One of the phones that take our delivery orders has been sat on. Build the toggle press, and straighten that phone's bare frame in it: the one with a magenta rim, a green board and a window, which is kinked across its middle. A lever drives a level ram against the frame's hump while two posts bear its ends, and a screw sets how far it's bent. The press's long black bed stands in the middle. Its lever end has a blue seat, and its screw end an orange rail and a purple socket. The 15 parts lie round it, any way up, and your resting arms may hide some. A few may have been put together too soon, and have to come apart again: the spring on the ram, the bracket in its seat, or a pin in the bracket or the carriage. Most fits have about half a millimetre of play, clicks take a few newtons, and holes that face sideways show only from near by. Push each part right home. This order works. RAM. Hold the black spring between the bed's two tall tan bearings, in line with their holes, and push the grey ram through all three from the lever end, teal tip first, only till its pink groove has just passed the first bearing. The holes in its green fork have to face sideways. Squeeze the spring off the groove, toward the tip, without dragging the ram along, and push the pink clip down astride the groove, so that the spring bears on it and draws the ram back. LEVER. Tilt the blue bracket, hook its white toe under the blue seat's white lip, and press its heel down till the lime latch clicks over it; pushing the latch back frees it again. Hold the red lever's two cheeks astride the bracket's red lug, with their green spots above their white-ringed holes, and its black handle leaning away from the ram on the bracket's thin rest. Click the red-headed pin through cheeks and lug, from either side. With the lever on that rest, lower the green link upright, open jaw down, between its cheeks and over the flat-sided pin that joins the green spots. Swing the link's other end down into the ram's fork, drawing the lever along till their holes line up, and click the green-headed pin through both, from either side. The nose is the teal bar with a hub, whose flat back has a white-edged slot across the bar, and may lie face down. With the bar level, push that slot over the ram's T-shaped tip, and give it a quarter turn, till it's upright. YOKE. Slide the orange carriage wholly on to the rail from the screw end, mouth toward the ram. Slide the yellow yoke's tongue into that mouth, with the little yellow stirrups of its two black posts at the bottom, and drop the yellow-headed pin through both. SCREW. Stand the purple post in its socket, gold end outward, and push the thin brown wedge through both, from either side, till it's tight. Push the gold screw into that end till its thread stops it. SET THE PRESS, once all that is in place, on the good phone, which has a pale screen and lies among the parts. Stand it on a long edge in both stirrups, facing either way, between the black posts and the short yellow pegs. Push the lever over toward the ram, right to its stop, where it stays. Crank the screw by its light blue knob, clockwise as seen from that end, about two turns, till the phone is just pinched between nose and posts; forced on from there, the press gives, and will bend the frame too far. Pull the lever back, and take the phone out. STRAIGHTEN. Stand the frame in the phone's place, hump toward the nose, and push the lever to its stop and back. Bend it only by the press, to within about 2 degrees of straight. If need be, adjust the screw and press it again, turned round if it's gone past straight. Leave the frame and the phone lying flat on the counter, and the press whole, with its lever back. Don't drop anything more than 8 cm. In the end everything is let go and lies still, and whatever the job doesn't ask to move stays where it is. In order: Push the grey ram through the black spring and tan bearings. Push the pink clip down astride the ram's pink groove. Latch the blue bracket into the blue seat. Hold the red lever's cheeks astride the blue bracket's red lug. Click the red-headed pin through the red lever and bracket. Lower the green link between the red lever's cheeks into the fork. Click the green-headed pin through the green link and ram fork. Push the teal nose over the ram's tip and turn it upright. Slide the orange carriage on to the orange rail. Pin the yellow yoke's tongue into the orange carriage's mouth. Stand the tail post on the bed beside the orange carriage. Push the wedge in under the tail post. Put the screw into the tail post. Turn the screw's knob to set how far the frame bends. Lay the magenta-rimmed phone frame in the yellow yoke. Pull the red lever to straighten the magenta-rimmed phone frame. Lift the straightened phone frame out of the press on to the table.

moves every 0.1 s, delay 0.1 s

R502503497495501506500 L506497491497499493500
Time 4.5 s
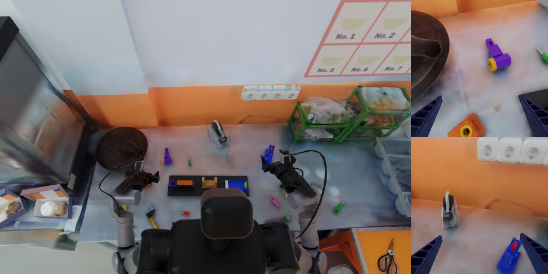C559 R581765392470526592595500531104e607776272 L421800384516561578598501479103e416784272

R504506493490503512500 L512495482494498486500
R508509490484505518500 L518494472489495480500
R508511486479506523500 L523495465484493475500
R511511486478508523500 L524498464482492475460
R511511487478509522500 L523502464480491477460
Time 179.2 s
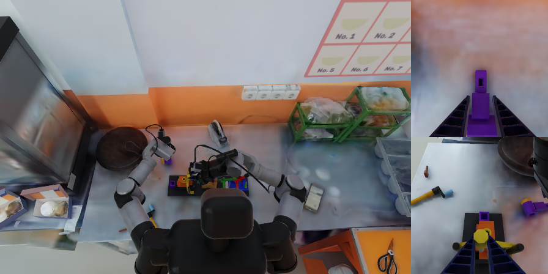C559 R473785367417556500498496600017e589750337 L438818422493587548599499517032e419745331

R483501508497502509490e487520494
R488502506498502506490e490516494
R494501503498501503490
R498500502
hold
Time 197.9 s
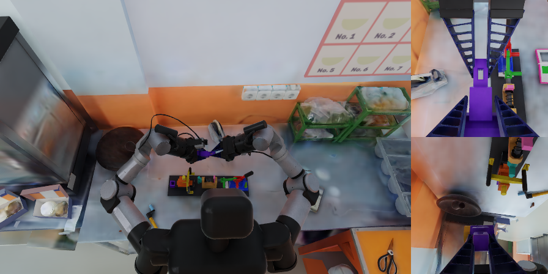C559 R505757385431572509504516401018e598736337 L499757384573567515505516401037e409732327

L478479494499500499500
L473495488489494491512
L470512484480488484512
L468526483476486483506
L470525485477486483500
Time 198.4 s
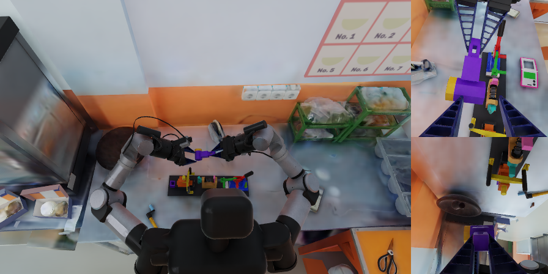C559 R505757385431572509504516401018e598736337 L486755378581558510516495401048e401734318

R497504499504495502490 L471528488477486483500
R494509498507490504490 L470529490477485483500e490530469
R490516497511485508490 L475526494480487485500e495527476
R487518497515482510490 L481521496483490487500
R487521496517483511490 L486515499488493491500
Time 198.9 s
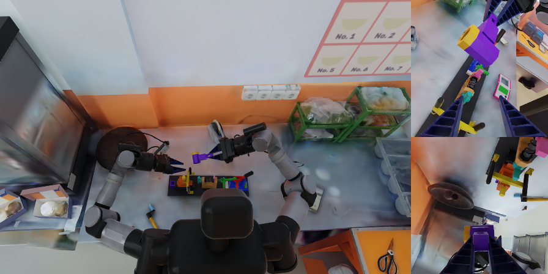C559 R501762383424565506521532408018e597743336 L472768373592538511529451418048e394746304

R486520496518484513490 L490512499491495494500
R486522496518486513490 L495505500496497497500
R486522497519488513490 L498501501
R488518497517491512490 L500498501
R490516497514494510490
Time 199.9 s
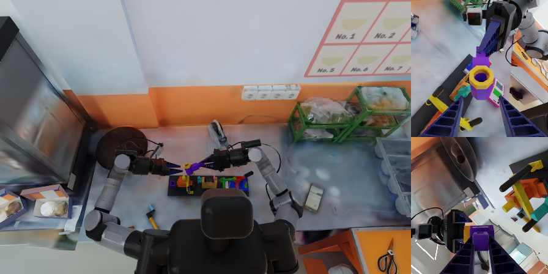C559 R490777380407537504529580448018e590766327 L469772372594533513531441425048e394749301

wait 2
L508503501
L517507502500499499500
L520508501
L517507500
L513505501
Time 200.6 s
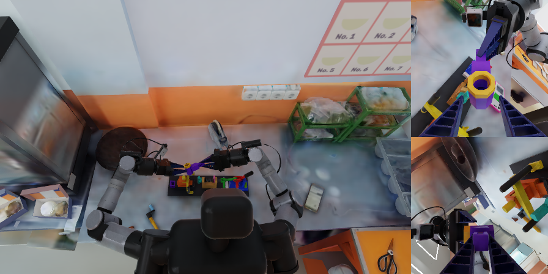C559 R490777380407536504529580447018e590766327 L475774373594531514531441426048e395751301

L511504501
L508503501
L506503500
L504501500500501500460
L502501500500501500460
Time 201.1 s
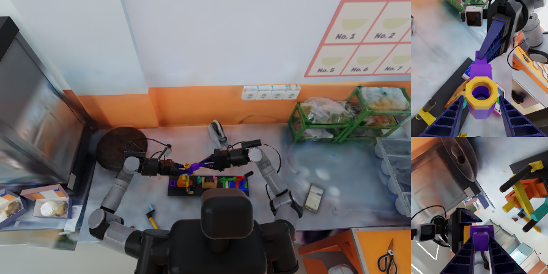C559 R490777380407536504529580447018e590766327 L479776373594531514531441426041e396753302

L500500500500500500466
L501500500500500500467
L501500500500500500467
L501500500500500500467
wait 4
R500500500500500500514
R500500500500500500512
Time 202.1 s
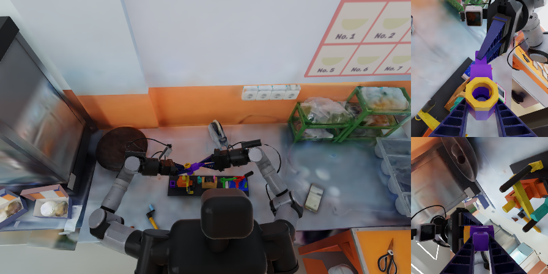C559 R491777380407536504529580447019e590766327 L479776373594532514531440426034e396753303

R500500500500500500509
hold
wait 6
R507497500
R514495500
R520493501
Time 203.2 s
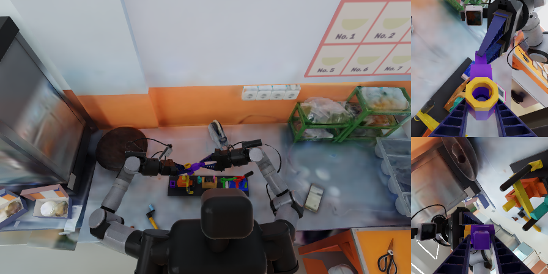C559 R492776380407536504529580447029e591766326 L479776373594531513530440426034e396753303

R520493500
R516494500 L498501502495496501490
R512496500 L496501504490492501490
R506498500 L494503505483487501490
R502500501 L492505506477482502490
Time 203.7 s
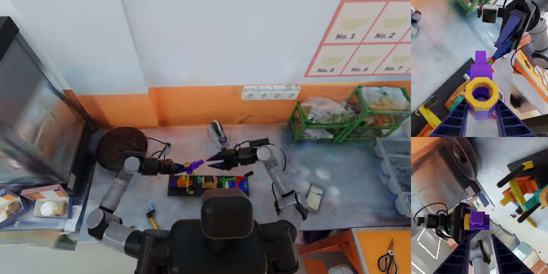C559 R499773380407536504529580447029e595764325 L478776375593533517536436432034e395751302

L489507506475480502490
L489508504475480502490
L488510503475481503490
L488509502476482502490
L488509501479483502490
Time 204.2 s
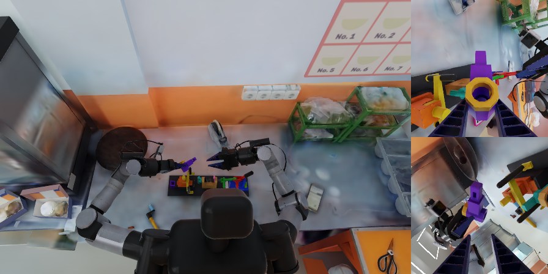C559 R500773380407536504529580447029e595764325 L471779379580550532555417491034e389739299

L489509499481485502490
L490508498481486502490e499489501
L489509498481485502490e500491502
L488510497480483502490
L487512495478482502490
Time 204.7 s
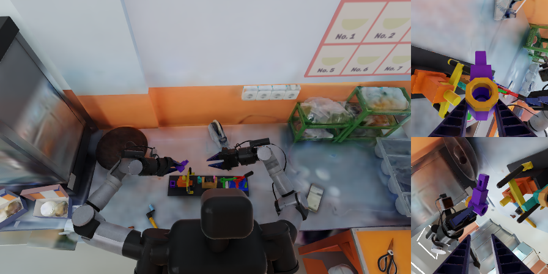C559 R500773380407536504529580447029e595764325 L464784379568566533554425539034e388731300

L489512494479484502490
L489511495480485502490
L489510496482486502490
L490509496484488502490
L492509494484488501490
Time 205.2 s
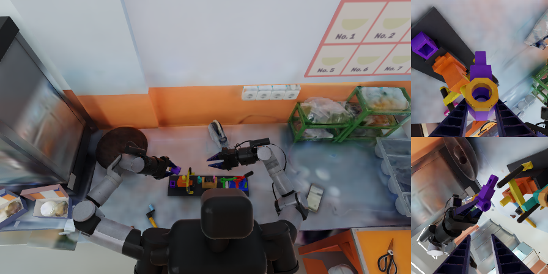C559 R500773380407536504529580447029e595764325 L458789377556579524539449577034e390726303

L492509494484487501490
L491510493483487502490
L492510493483486502490
L493509493483486501490
L493509491483487501490
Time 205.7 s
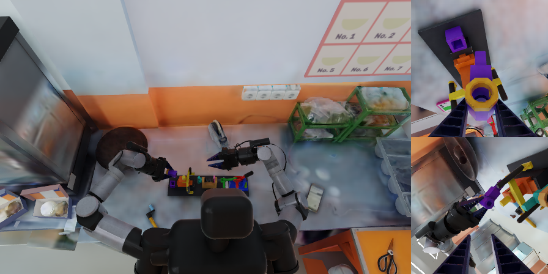C559 R500773380407536504529580447029e595764325 L454794374549586512518477596034e392726307

L495508493486489501490
L497506494489492501490
L498504495492494501490
L499503497495496500490
L500502498497498500490
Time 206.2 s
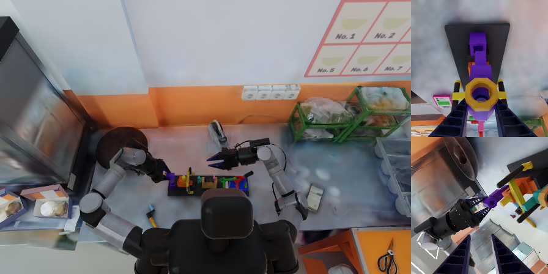C559 R500773380407536504529580447029e595764325 L451797371546589501502498600034e393727310

L500502498
hold
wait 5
L501502500
L501504500
L500505500
